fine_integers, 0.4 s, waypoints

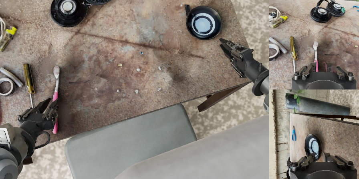R 323 -342 39, 82 17 -54, -54 -6 -84, 23. L 334 157 46, 53 -44 -73, -38 -89 26, 27. Camera 123 -1 1009, 17 -6 -98, -35 -94 0
32254,-34154,3916,-17044,14623,-7525,2301,33441,15676,4632,25832,-3955,8910,2650

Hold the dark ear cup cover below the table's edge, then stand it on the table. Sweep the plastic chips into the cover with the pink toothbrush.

33205,-33899,3208,-17035,14617,-7519,2226,31853,16821,4021,25862,-3873,8855,2616
